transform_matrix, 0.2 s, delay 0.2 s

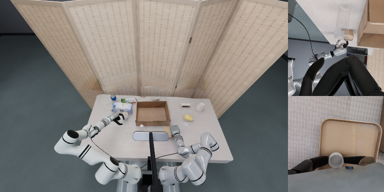R 374 -216 66, -2 17 -98, 99 11 0, 25, tips 2 103 112, -14 123 141, -18 80 87, -32 84 75, -49 86 65. L 390 252 250, -15 -86 -49, 99 -9 -14, 46, tips 19 90 124, 42 129 144, 31 82 79, 47 86 69, 60 82 57. Camera -82 24 1229, 62 4 -78, 5 -100 -1
right matrix: -0.111 0.994 -0.019 0.374 0.978 0.113 0.174 -0.216 0.175 0.001 -0.985 0.066; gripper: 0.025; thumb: 0.002 0.103 0.112; index: -0.014 0.123 0.141; middle: -0.018 0.080 0.087; ring: -0.032 0.084 0.075; little: -0.049 0.086 0.065
left matrix: -0.079 0.985 -0.153 0.390 0.501 -0.094 -0.860 0.252 -0.862 -0.145 -0.487 0.250; gripper: 0.046; thumb: 0.019 0.090 0.124; index: 0.042 0.129 0.144; middle: 0.031 0.082 0.079; ring: 0.047 0.086 0.069; little: 0.060 0.082 0.057

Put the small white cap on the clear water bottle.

right matrix: -0.113 0.993 -0.014 0.373 0.974 0.114 0.198 -0.214 0.198 0.009 -0.980 0.079; gripper: 0.000
left matrix: -0.194 0.924 -0.330 0.397 0.432 -0.221 -0.874 0.215 -0.881 -0.312 -0.356 0.247; gripper: 0.044
